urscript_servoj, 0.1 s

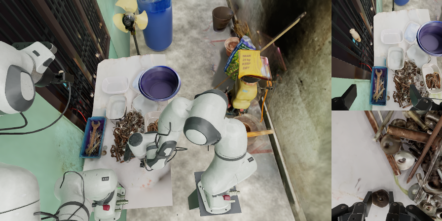R joints 23 21 36 -146 -36 159 9, 177 92 15, 0 0 -100, 99 -15 0, 32. L joints 4 -50 3 -122 0 98 8, 344 350 616, 45 -1 -89, -4 -100 -1, 88. Camera -141 -42 1197, 49 -2 -87, -7 -100 -2
servoj([0.4015, 0.3729, 0.6304, -2.5497, -0.6304, 2.7769, 0.1654]) # right
rq_move(163) # right
servoj([0.0711, -0.8763, 0.0513, -2.1245, -0.0025, 1.7059, 0.1353]) # left
rq_move(0) # left

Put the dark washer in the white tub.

servoj([0.3183, 0.2992, 0.7367, -2.5727, -0.5150, 2.7373, 0.0802]) # right
rq_move(254) # right
